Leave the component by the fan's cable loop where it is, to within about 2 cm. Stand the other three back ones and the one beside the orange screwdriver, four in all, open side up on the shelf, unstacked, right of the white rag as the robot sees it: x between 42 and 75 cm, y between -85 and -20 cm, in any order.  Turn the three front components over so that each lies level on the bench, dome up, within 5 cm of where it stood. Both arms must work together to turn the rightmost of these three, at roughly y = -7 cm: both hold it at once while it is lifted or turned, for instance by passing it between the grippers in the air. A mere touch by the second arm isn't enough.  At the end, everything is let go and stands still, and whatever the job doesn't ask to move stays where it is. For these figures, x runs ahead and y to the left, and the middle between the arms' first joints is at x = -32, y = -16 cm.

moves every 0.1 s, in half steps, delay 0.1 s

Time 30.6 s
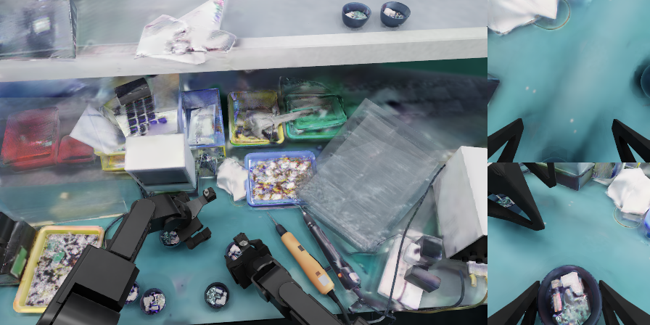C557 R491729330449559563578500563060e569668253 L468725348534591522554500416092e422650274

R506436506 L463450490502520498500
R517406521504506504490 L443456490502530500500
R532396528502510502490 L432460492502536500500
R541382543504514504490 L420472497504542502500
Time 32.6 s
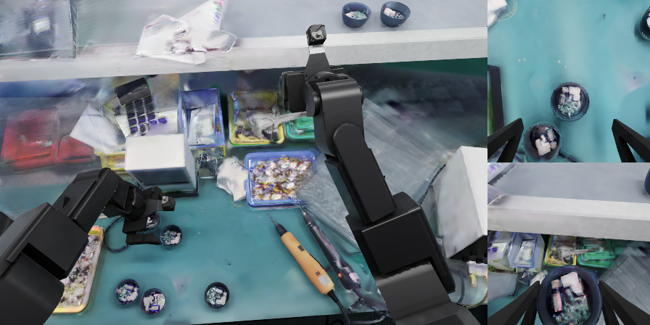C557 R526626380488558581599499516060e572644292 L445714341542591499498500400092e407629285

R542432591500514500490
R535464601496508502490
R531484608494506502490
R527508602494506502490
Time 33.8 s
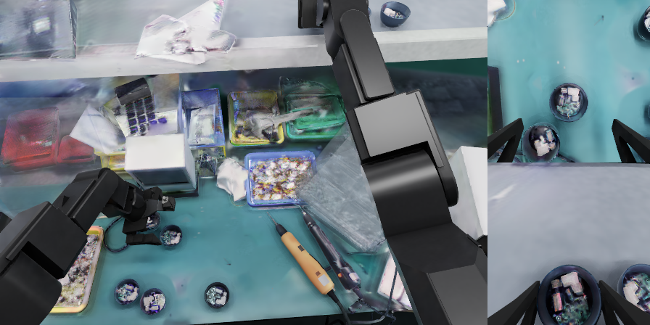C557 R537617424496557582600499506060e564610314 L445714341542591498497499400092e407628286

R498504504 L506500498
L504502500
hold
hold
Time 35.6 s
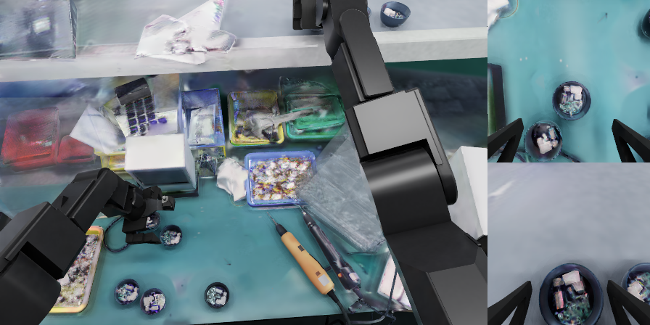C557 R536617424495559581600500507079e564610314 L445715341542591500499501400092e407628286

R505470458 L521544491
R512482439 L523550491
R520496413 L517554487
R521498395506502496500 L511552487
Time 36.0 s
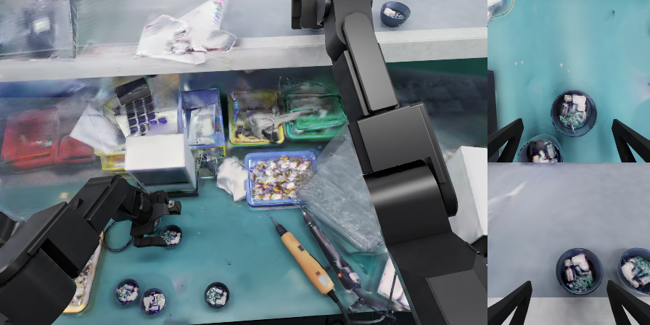C557 R535612414493560580600501507079e566617311 L448722342543590501498501400092e413630288

R514510387508498497500 L505540488
R512522387510494499500 L501530490
R515548393510492499500 L498520494
R521566397508490499500 L500514494
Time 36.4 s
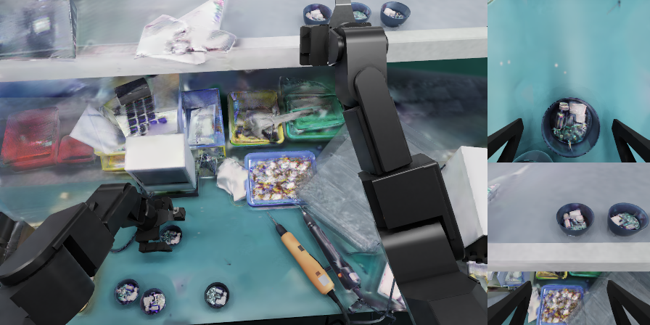C557 R537617393492558581600501509079e574634299 L449728341543590500499500400092e419631290

R523590401506486498500 L504506498
R524598407508486501500 L504504498
R526608408506486498500 L504502498
R524610407504484498500 L506500500
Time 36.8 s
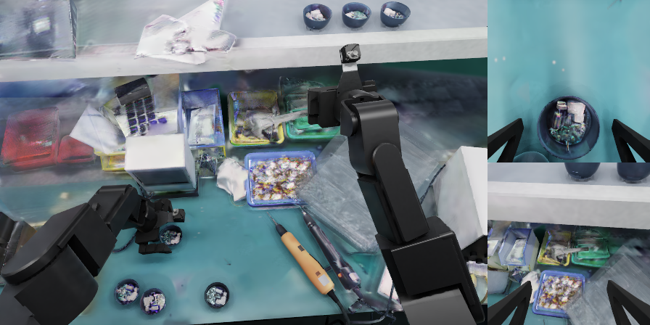C557 R540635375483554583598501519079e584650279 L449729340542591500499500400092e420631291

R528610406504486498500 L506500500
R530612404504486498500 L506500500
R524612405502484498500
R526610410500486498500
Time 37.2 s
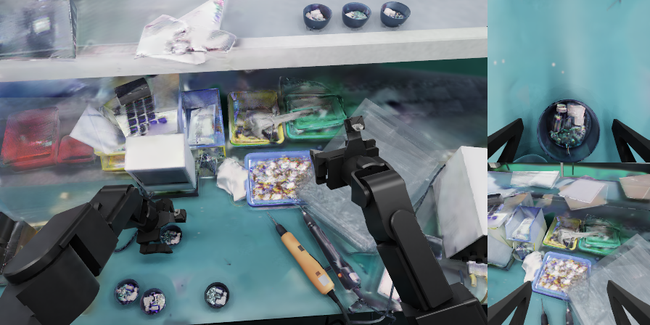C557 R542656357472549583595501531079e594658255 L449729340542591499498500400092e421631291

R525590425500488498500
R522580435500490498500
R519554459e515498449
R518546471496498496500e508498464
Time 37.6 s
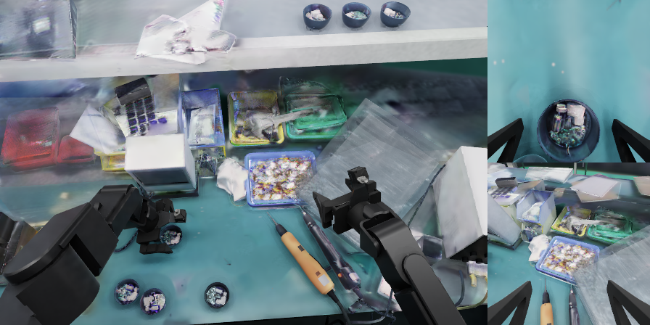C557 R544672344464546581592501540079e601659239 L449729340542591499498500400092e421631291

R513524487
R511518493
R510514495
R510514495
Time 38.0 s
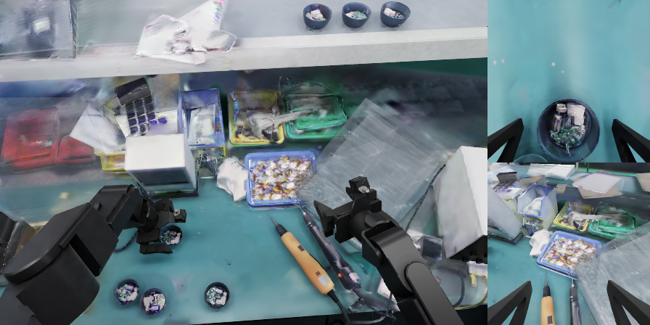C557 R545674342463546581591501541079e601659235 L449729340542591499498500400092e421631291

R510512495
R510512495
R508510495
R506506498
R504502498
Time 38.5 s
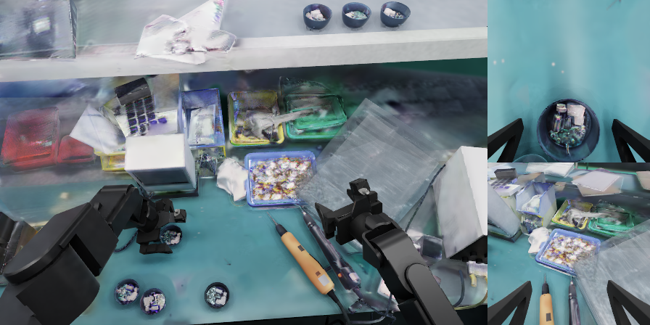C557 R546676341464547581591501541079e601659235 L449729340542591499498500400092e421631291

hold
hold
hold
hold
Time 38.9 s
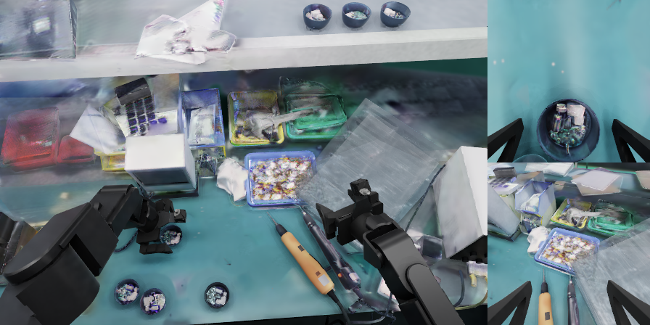C557 R546676341464547581591500541079e602658235 L449729340542591499498500400092e421631291

L500500500500500500460
L500500500500500500460
L500500500500500500470
L500500500500500500487
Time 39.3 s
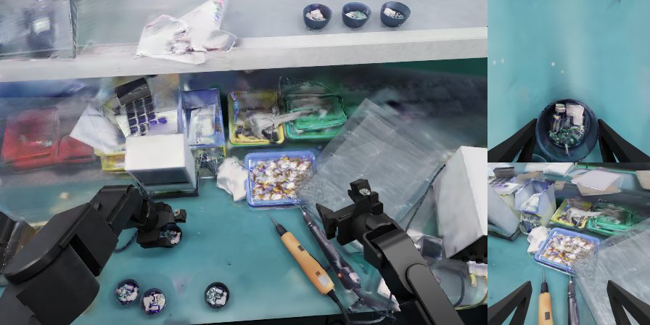C557 R546676341464547581591500541079e602658235 L449729340542591499498500400061e421631291

L500500500500500500487
L500500500500500500487
L500492500
L500482500
L510460501
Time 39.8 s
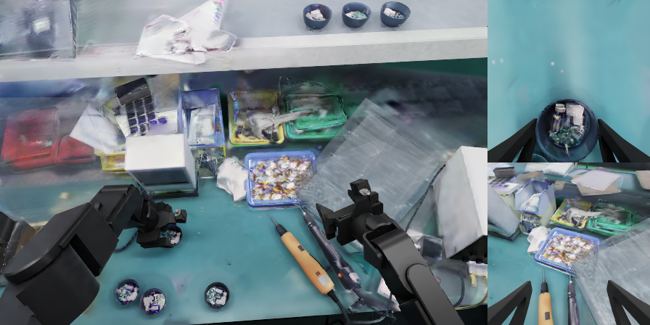C557 R546676341464547581591500541079e602658235 L449729340541591498497499400061e419632290

L514446501502496496490
L544444495502490494490
L573446489503486492490
L609462483505482490490
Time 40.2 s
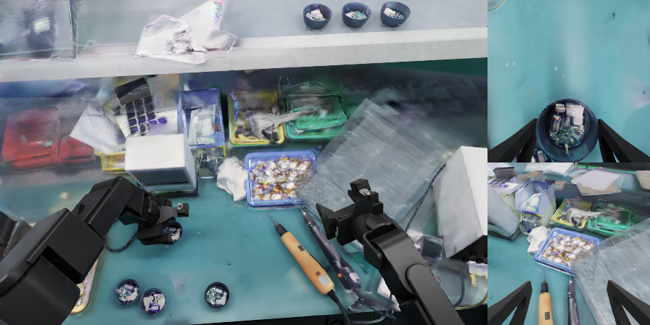C557 R546676341464547581591500541079e602658235 L452720339538592500505498400061e413634284

L630476481505478490490
L650490476505476488490
L654496474505476490490
L620508478503482490490
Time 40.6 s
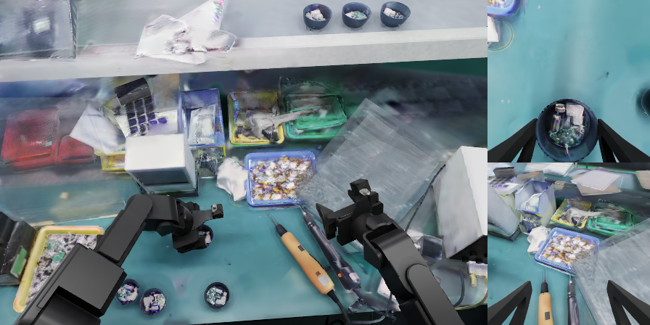C557 R546676341464547581591500541079e602658235 L474719335537592509523500403061e417649273

L589518486503488490490
L540532495500492498490
L518540495
L502538496
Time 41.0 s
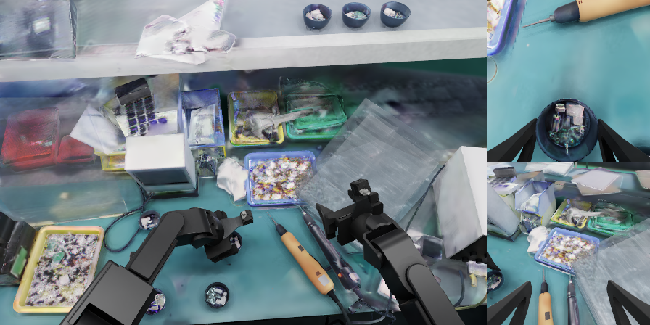C557 R546676341464547581591500541079e602658235 L490724333540590514531501405061e427656269

L500530496
L502512504
L504502506
L504498506
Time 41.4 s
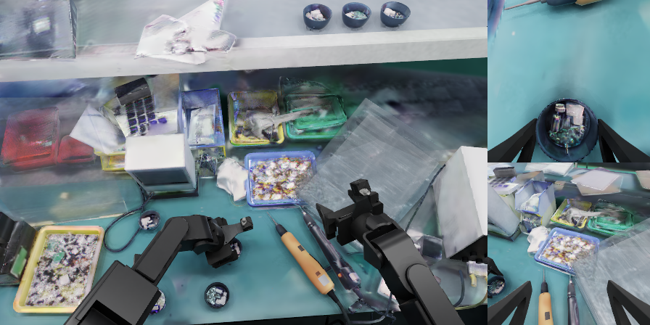C557 R546676341464547581591500541079e602658235 L490729332540591512531499405061e429656270

L504498506
L504498506
L504498506
L504498504
L504498504
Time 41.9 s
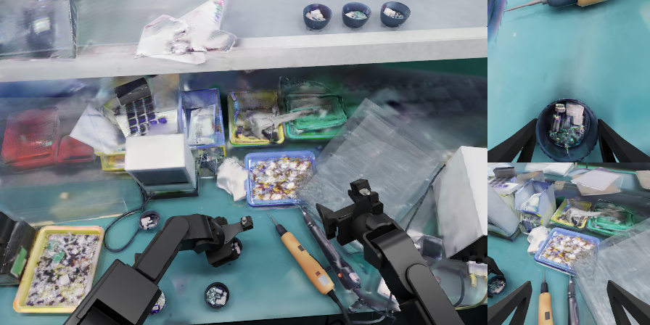C557 R546676341464547581591500541079e602658235 L490729332540591512531499405061e429655270

hold
hold
hold
hold
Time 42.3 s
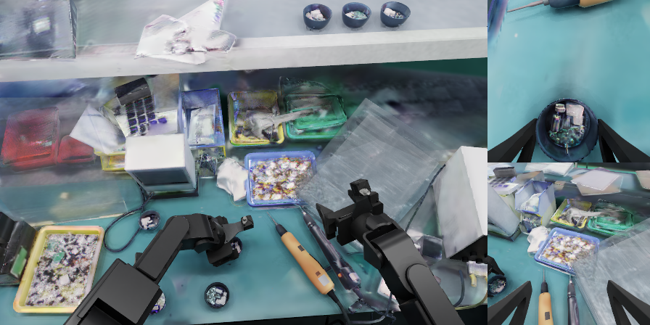C557 R546676341464547581591500541079e602658235 L490729332540591513531499405061e429655271

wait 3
L500498500500498500518
L500498500502498500518
L500498500500500498514
hold
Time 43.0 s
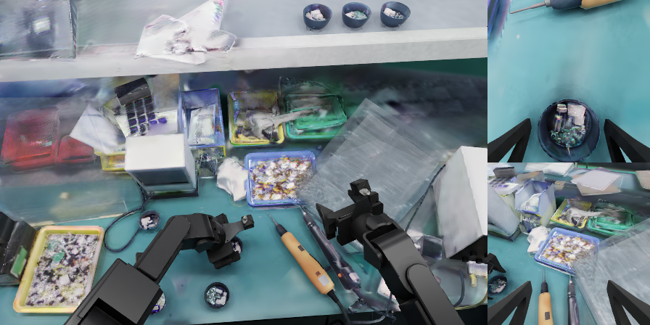C557 R546676341464547581591500541079e602658235 L490729333540591513532500405076e429655271

L496502498
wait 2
L498496500
L498488500
R492506499 L498470498
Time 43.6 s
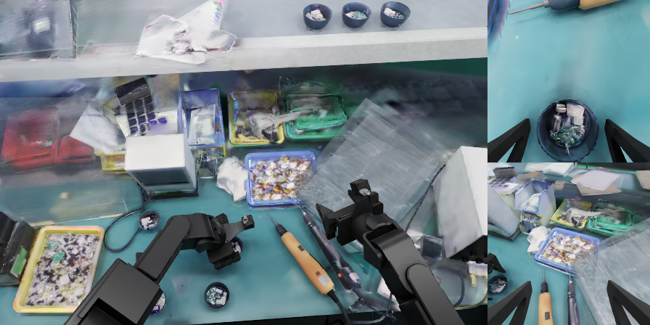C557 R546676341464547581591500541079e602659235 L490729333539591513531500405077e429655270

R484512497498502500500 L496458500
R460524491496502502513 L474456492502498498500
R441536488496502502513 L459456483502496498500
R407556478492504503508 L432462473502494500515
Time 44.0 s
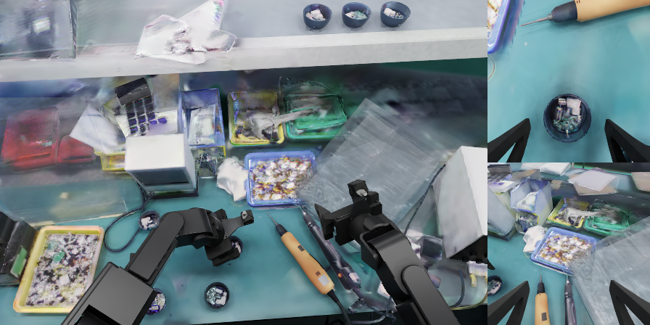C557 R545678341467548582592497538087e599660235 L489721332540591513532499405077e425656267

R395568475490506503500 L418464467502494500515
R378576472490504505500 L394476459502492500508
R376582472490506503500 L381486454504492498500
R374586470488508503500 L369496447502492500500
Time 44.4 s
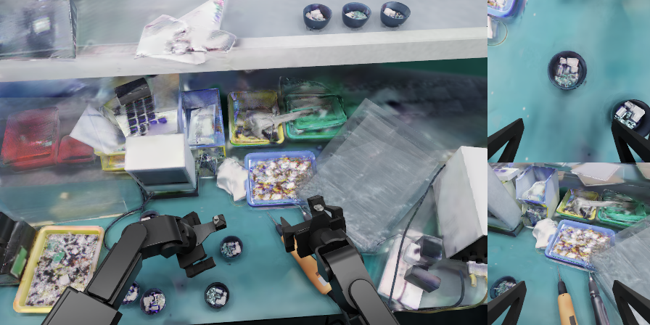C557 R527689338473550582594497533091e583668234 L472715325539591515537500407091e412656256

R368590467488506501500 L371496445500492502500
R376584468488504501500 L377494450500492502500
R386580470488504501500 L379494450500492500500
R409562478490504499500 L381496450500490502500
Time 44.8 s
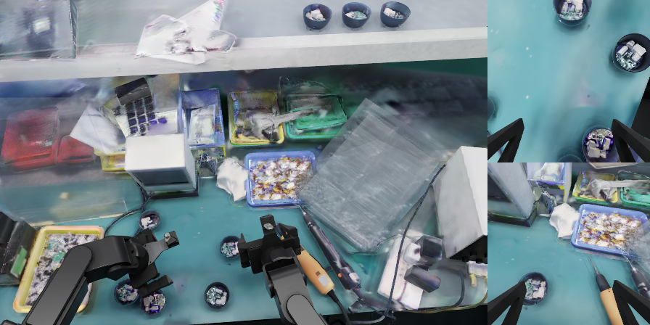C557 R505704333478554581596499527091e564673233 L447715315539591518542500409091e396651242

R421552481490504501500 L385498450500490502500e446462438
R445530490 L410498460
R456518495e478498523 L424498469500494502500
R474502502e498498528 L447500480
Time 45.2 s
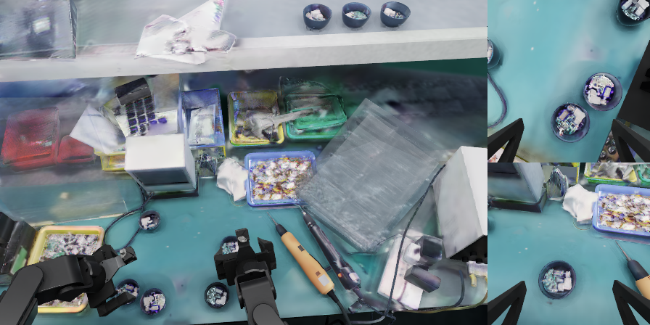C557 R494714328481558579597500523091e552673233 L427714306538590520546500411091e386644232

R479494509 L461502481
R493494510 L483504491
R497498508 L486504493
R495496508 L488504495
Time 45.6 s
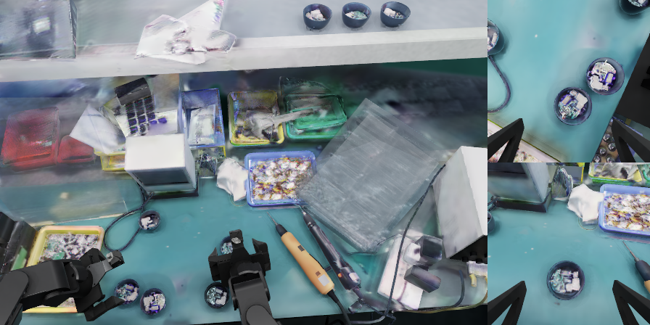C557 R491714328480558579597500524091e552673235 L423713305538590521547500412091e383641229

R493496508 L488504495
R495496508 L488504495
R496498504 L490504495
L492502495
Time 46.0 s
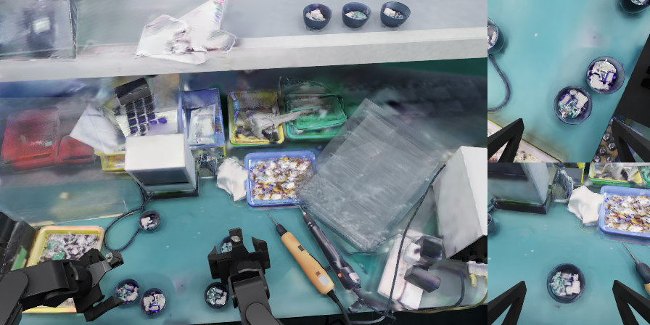C557 R491714329480558579597500524091e552673236 L422714304538590520547500412091e383641229

L494502496
L496500498
hold
hold
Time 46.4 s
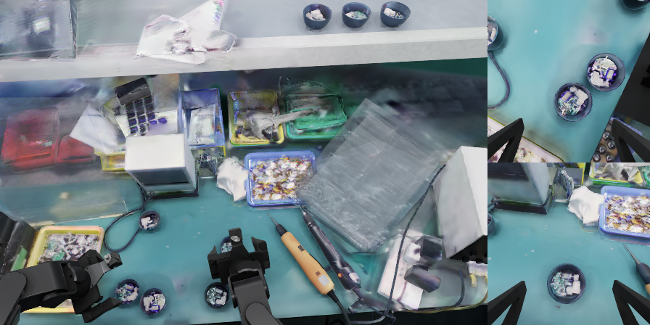C557 R491713329480558579597500525091e552673236 L421714304537591520547500412091e383641229

hold
R498504502 L504504500
R498508504 L506510500
R495520510 L510522501
R493528516 L518532501
R493540520e493494540 L528542504
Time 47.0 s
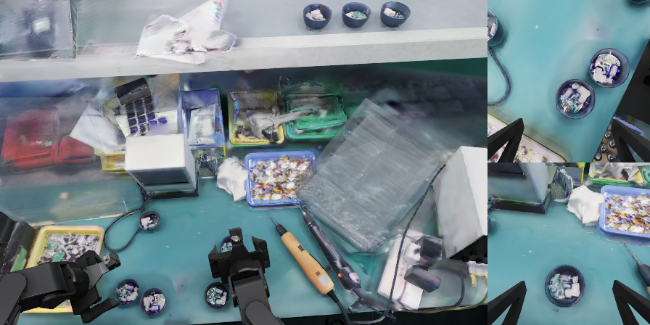C557 R491716331480557580597499524091e552673238 L420716304536591521548501412091e383641229

R487544519e489492545 L536548502
R487546517 L530546506
R493550510 L523540510
R492542499 L517530509
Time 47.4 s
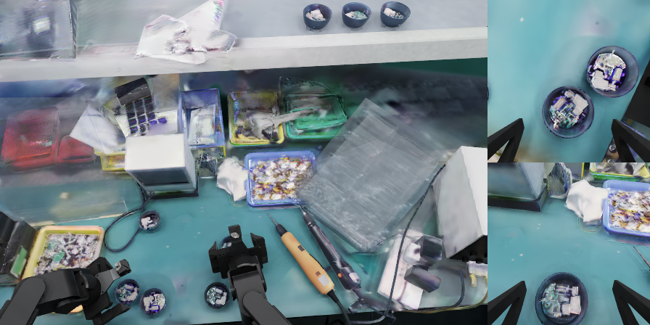C557 R490724335480557580597499524091e550672245 L423725303536591520548500412091e387645231

R492528497 L516522507
R496514500 L513514509
R496508502e503496518 L513508511
R494502502e503496516 L515502509
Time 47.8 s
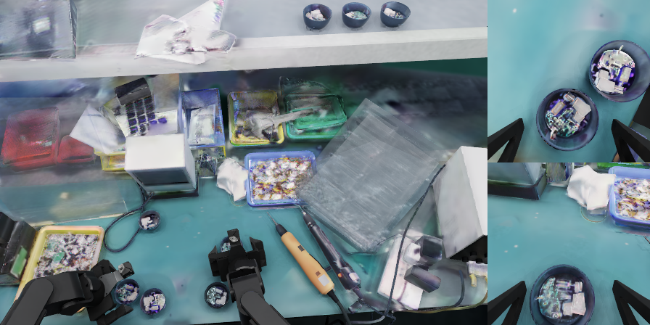C557 R490729335481558579597500523091e548671247 L423729303536591520548500412091e388646232

R492494503 L515500509
L515500509
R506500500 L515500509
R504502498 L515500509
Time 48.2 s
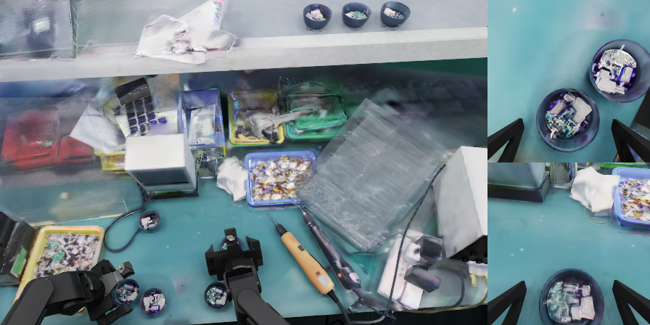C557 R488729335480558579597501524091e548671249 L424730303536591520548500412091e388646233

R504502498 L512498507
R504502498 L506498502
hold
hold
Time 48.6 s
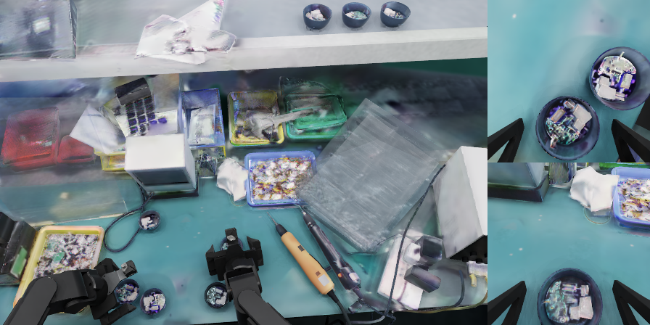C557 R488729335480558579597500524091e548671249 L425730304537591520548500412091e389647233

hold
hold
R500500500500500500460 L502500502500500500460
R500500500500500500460 L502500502500500500460
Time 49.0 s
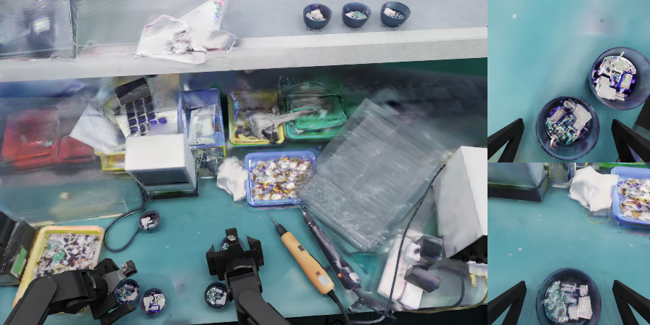C557 R488729335480558579597500524084e548671249 L425730304537591520548500412084e389647233

R500500500500500500470 L502498502500500500470
R500500500500500500487 L500500500500500500487
R500500500500500500488 L500500500500500500487
R500500500500500500488 L498500500500500500487
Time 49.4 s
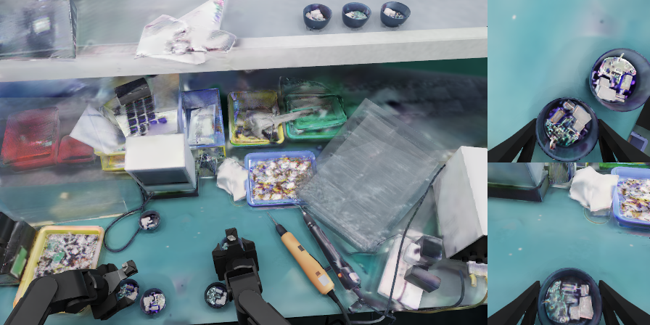C557 R488729335480558579597500524060e549671249 L425730304537591520548500412061e389647233

R500492500
R500484500
R498458502
R498438504
R497410514 L498490500
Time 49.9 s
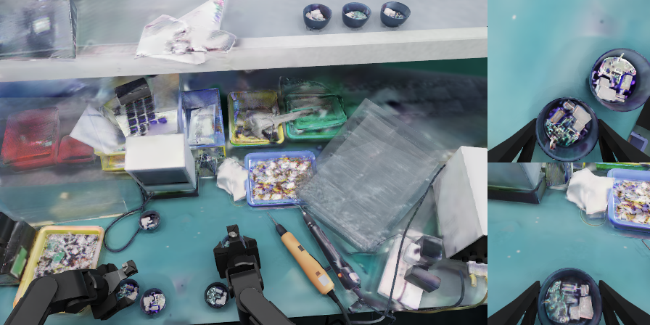C557 R490725336481560578597500524060e550671249 L425730304537591520548500412061e389647233

R501392522e533494520 L500482500
R507370541508502503490e536490536 L508460505
R510360557508500503490 L512446505
R509346573512500505490 L531442514
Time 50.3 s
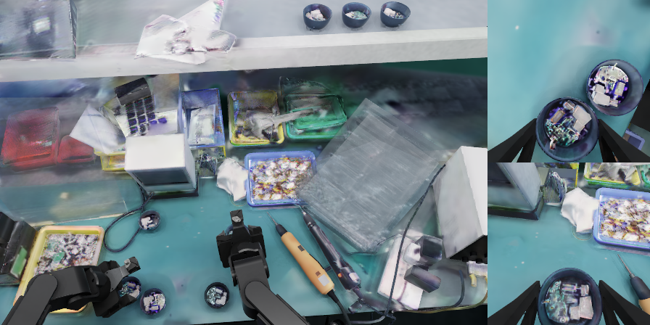C557 R493709339483562576597499522060e557670252 L428725305537591519548499412061e389647233

R515350571512500505490 L551450515502498500490
R522360566510502505490 L590466528
R526362566508502503490 L624480538502498494490
R525358570508502503490 L643490546503496492490
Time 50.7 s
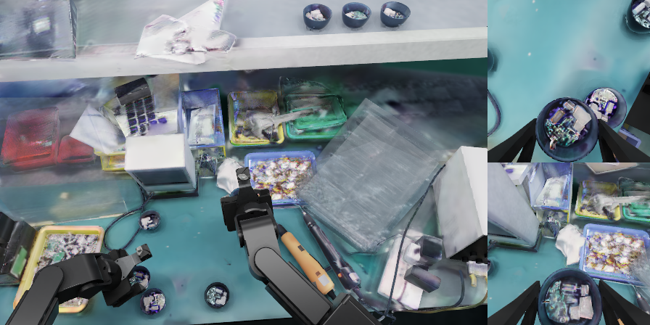C557 R497684351483561577598499522060e561665264 L438718309533592520550500413061e393650234

R525354572510504503490 L643488554504498494490
R526358568510504503490 L641494549502498496490
R526362564508502503490 L641498549
R528366564506502502490 L627508543500496498490
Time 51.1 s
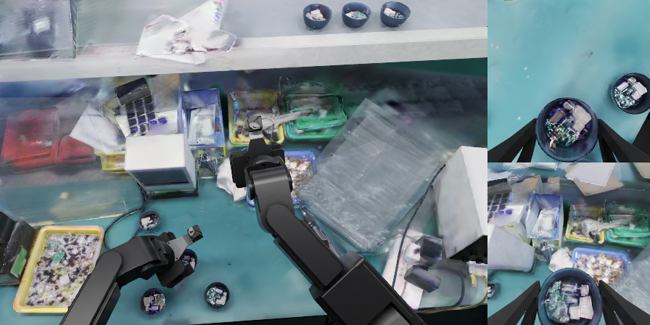C557 R502660364485560578598499519060e563657278 L466716320535591523553501415061e410660243

R528366564506502502490 L614514538
R526366564506502502490e496438568 L585530524
R530368564506504502490e496432568 L563542520496498500490
R528382568502506502490 L528552508496496502490
